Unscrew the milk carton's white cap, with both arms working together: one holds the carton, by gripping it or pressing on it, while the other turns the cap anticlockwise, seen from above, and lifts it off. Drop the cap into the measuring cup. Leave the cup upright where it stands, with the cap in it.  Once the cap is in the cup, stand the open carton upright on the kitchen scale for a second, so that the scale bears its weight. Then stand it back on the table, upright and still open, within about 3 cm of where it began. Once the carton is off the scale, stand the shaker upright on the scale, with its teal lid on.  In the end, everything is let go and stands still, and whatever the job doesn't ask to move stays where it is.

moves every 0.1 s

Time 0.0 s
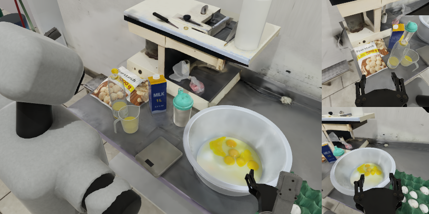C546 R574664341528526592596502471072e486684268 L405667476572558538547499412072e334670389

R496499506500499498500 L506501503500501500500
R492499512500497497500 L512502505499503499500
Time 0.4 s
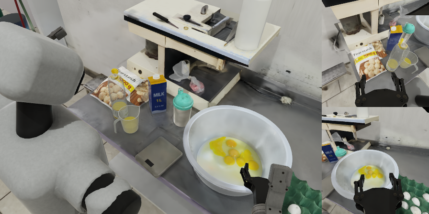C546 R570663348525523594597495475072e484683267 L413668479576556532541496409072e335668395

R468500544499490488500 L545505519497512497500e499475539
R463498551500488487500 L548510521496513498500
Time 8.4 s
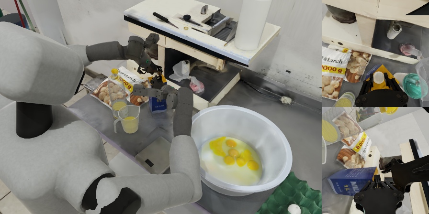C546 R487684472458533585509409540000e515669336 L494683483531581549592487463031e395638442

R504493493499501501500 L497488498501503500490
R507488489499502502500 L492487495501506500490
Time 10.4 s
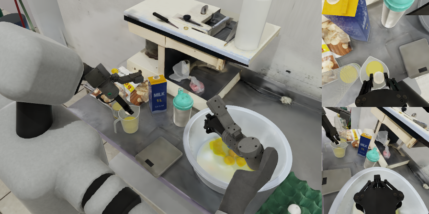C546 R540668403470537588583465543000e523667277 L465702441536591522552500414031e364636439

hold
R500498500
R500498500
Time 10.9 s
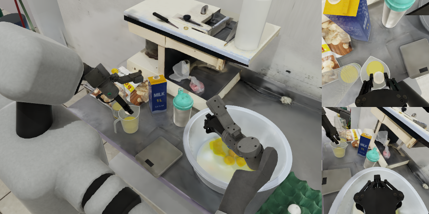C546 R539667402470537588583464543000e523667277 L464702441536591522552500415031e364636439

hold
hold
L500500500500500500517
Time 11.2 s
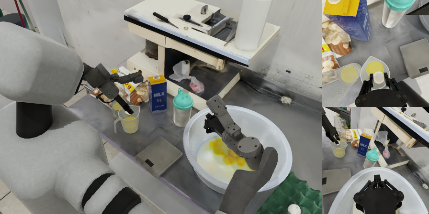C546 R540667402470537588583464543000e523667277 L464702441536591522552500415031e364636439

L500500500500500500517
L500500500500500500514
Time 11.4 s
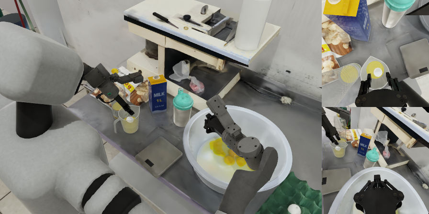C546 R540667402470537588583464543000e523667277 L464702441536591522552500415043e364636439

hold
hold
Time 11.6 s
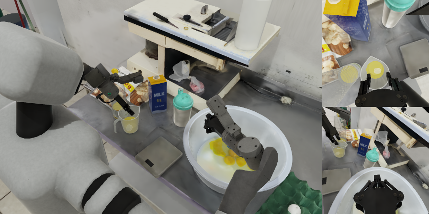C546 R540667402470537588583464543000e523667277 L464702441536591522552500415046e364636439

hold
hold
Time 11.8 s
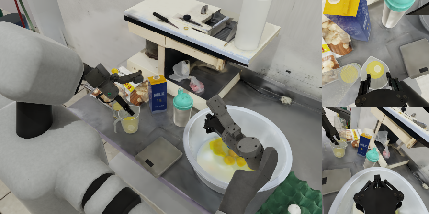C546 R540667402470537588583464543000e523667277 L464702441536591522552500415046e364636439

L505496500500503499500
L510491500501506497500
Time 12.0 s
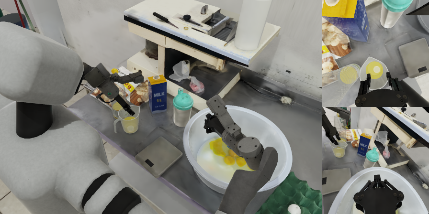C546 R540667402470537588583464543000e523667277 L466702441538590521549500413046e364636439

L519482505502510494500
L525475509502513492500
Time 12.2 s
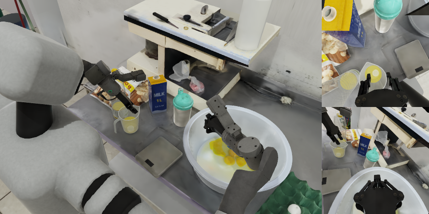C546 R540667402470537588583464543000e523667277 L470698442544588518541498409046e364635439

L526469523502511491500
L526467532502509491500
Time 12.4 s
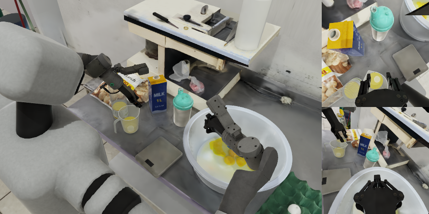C546 R540667402470537588583464543000e523667277 L476691446551584515533497406046e364634440

L524469542501505491500
L523472545499503492500
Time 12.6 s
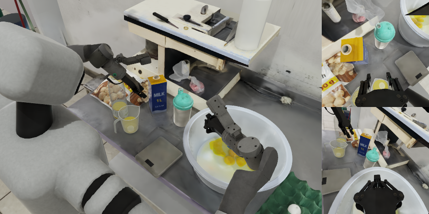C546 R540667402470537588583464543000e523667277 L481685455557581513528496404046e365634440

L521478548496502495500
L521481548494501496500
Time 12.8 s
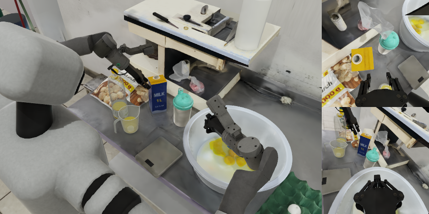C546 R540667402470537588583464543000e523667277 L485681464560579509526491404046e369633441

L520485546493500498500
L518489542492500500500
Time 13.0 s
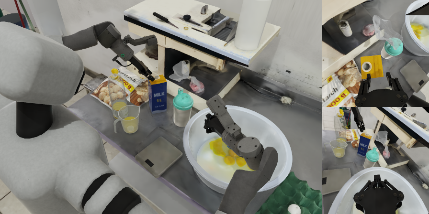C546 R540667402470537588583464543000e523667277 L489678473561579504525486404046e376631443

L515493533493500501500
L512495528494500502500e530478503
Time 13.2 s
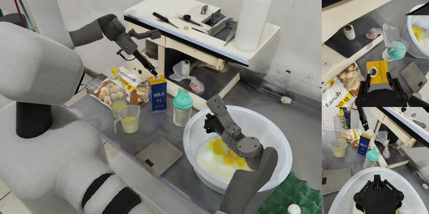C546 R540667402470537588583464543000e523667277 L492677479561579499524480405046e382627444

L507498518496500502500e522481502
L503497514499499501500
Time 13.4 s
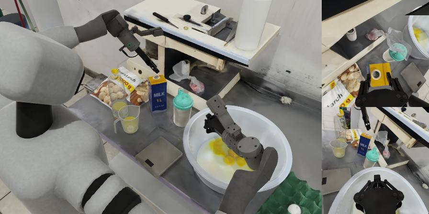C546 R540667402470537588583464543000e523667277 L494677482560580497524479405046e386624444

L501499506
L501500502
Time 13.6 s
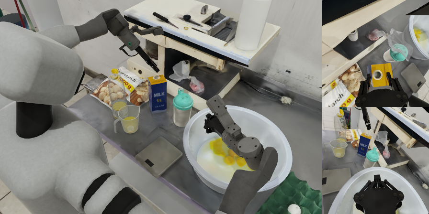C546 R540667402470537588583464543000e523667277 L494676483560580497524478405046e387623444

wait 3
L501502500
L501504500
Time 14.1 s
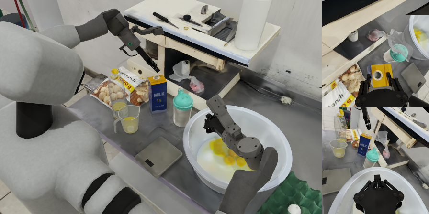C546 R540667402470537588583464543000e523667277 L494676483560580497524478405046e387624444

L501508499
L500513498500499500500
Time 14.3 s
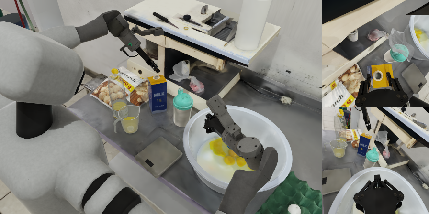C546 R540667402470537588583464543000e523667277 L494678483560580498525479405046e387624444

L501516496
L501517495499498500500e498500500
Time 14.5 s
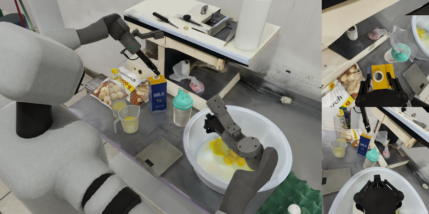C546 R540667402470537588583464543000e523667277 L495681482561580498526478406046e387625444

L501513496e499497500
L498510499
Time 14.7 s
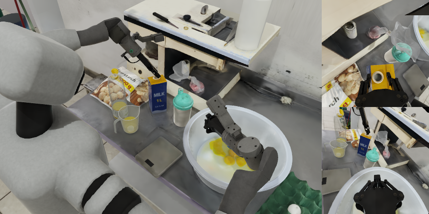C546 R540667402470537588583464543000e523667277 L495684482560580499527478406046e387625444

L499505499
L499505499
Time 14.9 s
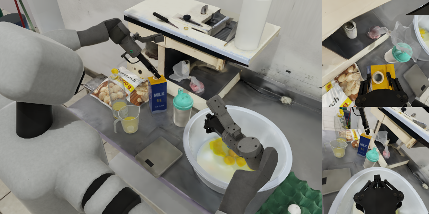C546 R540667402470537588583464543000e523667277 L495684482560580499527478406046e387625444

L499504499
L499502499
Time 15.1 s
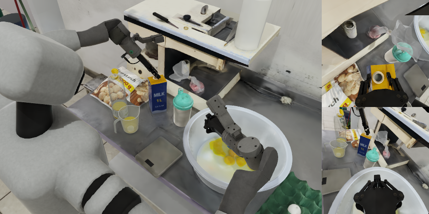C546 R540667402470537588583464543000e523667277 L495685481560580499527478406046e387625444

L500501499500500500460
L500501499500500500460
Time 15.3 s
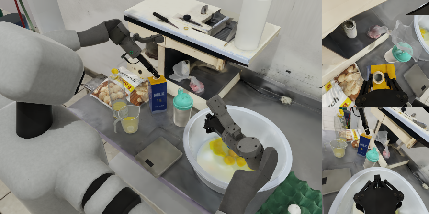C546 R540667402470537588583464543000e523667277 L495685481560580499527479406030e387625444

L500501500500500500468
L500501499500500500476
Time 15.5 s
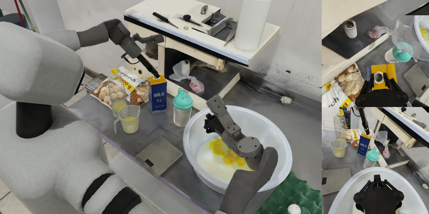C546 R540667402470537588583464543000e523667277 L495685482560580499527479406026e387625444

L500501499500500500476
L500501499499500500476
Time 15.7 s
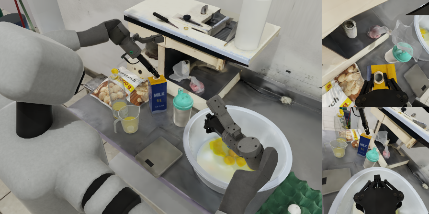C546 R540667402470537588583464543000e523667277 L495685482560580499527479406026e386625444

L500498499
L500495499
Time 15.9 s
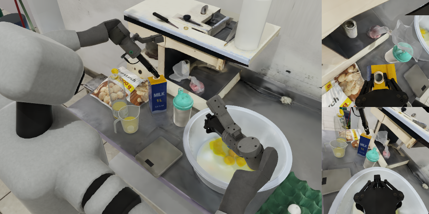C546 R540667402470537588583464543000e523667277 L495685482560580499527478406026e386625444

L500489498e500488500
L501483497e500485500
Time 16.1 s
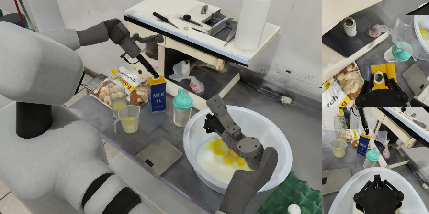C546 R540667402470537588583464543000e523667277 L494685481559580498527477407026e386624444

L504480483501502499490
L507478468502502498490
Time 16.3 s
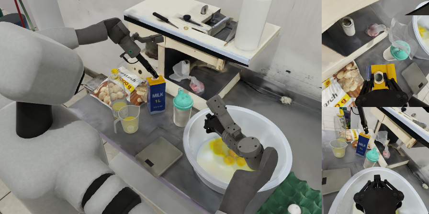C546 R540667402470537588583464543000e523667277 L493683479558581499528479406026e385622444

L509480453500503498490
L509482448500504497490
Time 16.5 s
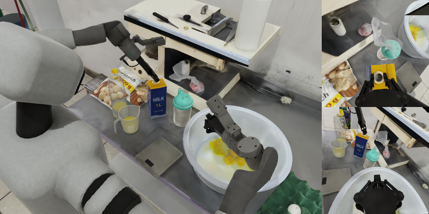C546 R540667402470537588583464543000e523667277 L495680466558581497525478406026e382623444

L507486449500504497490
L507487450500503498490
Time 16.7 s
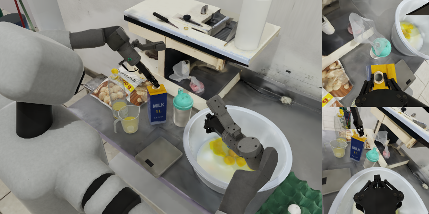C546 R540667402470537588583464543000e523667277 L495680459558581496524478405026e380623444

L507486449500503498490
L507486448500504497490
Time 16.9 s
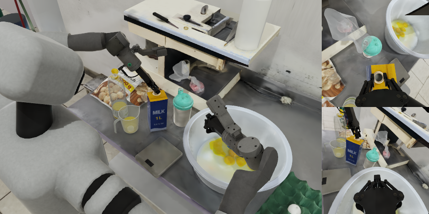C546 R540667402470537588583464543000e523667277 L496679445557582494522477405026e380623444

L506486450501504497490e498491500
L505486451501504497490e501491500
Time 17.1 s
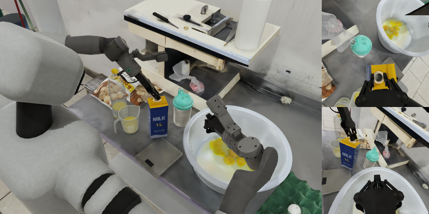C546 R540667402470537588583464543000e523667277 L496678435558581492519477405026e380622444

L504489450501505498490
L505492449500505498490
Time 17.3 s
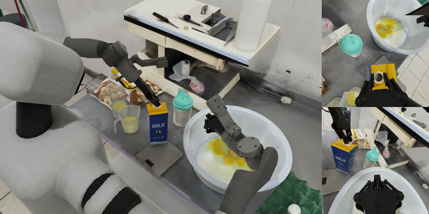C546 R540667402470537588583464543000e523667277 L496677424558581490516477404026e381621444

L505493450500505498490
L505495453501504498490
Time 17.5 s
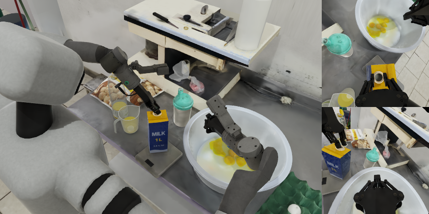C546 R540667402470537588583464543000e523667277 L497677414558581488513477404026e383621444

L504500466501503498490
L504504478500503498490e507510500
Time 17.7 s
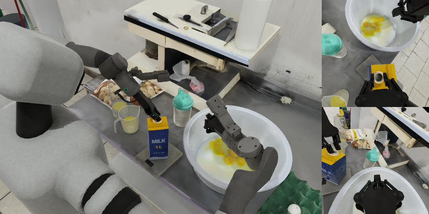C546 R540667402470537588583464543000e523667277 L497678408558581487510477403026e385621444

L503506492e503512500
L504503498
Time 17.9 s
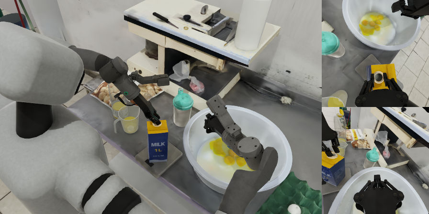C546 R540667402470537588583464543000e523667277 L497681406557581487510477403026e386624444

L504500500
L503501501
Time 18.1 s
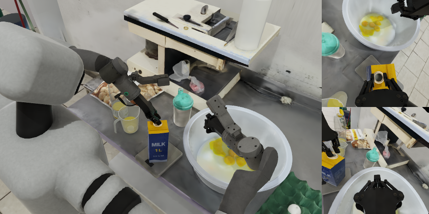C546 R540667402470537588583464543000e523667277 L497681406558580487509477403026e386624444

L502501501
hold
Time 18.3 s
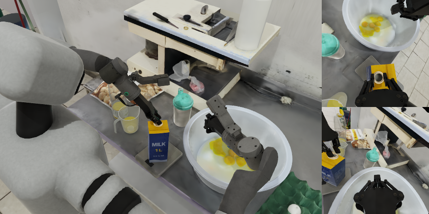C546 R540667402470537588583464543000e523667277 L498681406559580487509477403026e386625444

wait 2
L500501500500499500524
L500501500500499500524
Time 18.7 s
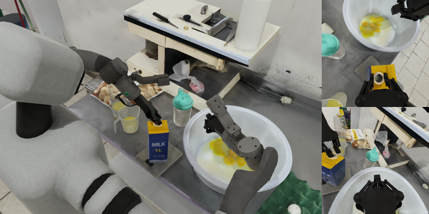C546 R540667402470537588583464543000e523667277 L498681406559580487510477403036e386625444

L500501500500500500519
hold
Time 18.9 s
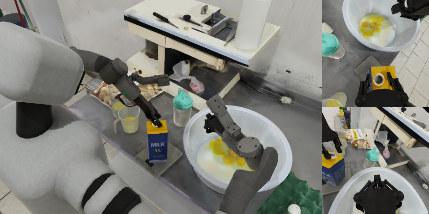C546 R540667402470537588583464543000e523667277 L498681406559580487510477403048e386625444

hold
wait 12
L497501499
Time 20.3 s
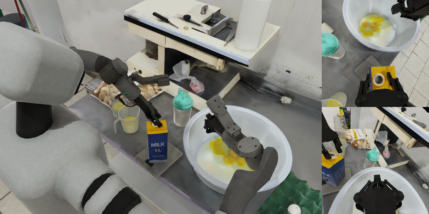C546 R540667402470537588583464543000e523667277 L498681406559580487510477403048e386625444

L493501498
L494501499500500500460
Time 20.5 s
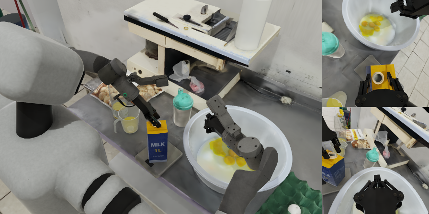C546 R540667402470537588583464543000e523667277 L496681406559580487509477403041e385625444

L498501500500500500460
L500501500500500500466
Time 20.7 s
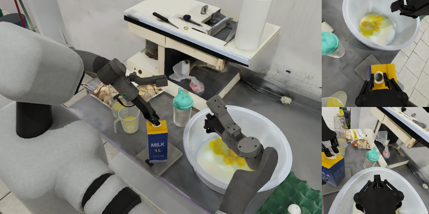C546 R540667402470537588583464543000e523667277 L496681406559580487509477403026e384625444

L500501500500500500476
L500501500500500500475
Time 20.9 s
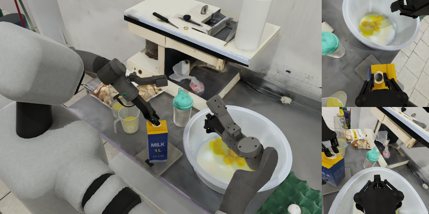C546 R540667402470537588583464543000e523667277 L496681406559580487509477403026e384625444

L500501500500500500475
L499498500
L499495500
L500489501
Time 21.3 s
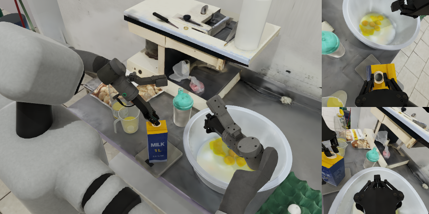C546 R540667402470537588583464543000e523667277 L495681406558580487510477403026e384624444

L501483502
L503481519500498498490
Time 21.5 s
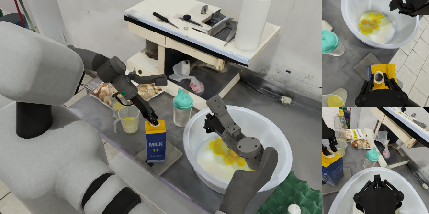C546 R540667402470537588583464543000e523667277 L495680405557581486509477403026e384624444

L505483537500496498490
L504488551500495498490e487505499
